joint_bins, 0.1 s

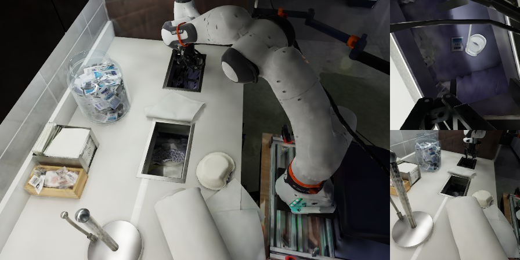R joints -25 44 -24 -82 19 122 -130, 518 -503 42, -1 -1 -100, -97 25 1, 68. Camera 290 490 917, 11 -58 -81, -98 -19 0

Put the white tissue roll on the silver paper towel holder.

128 128 128 128 128 128 128 197
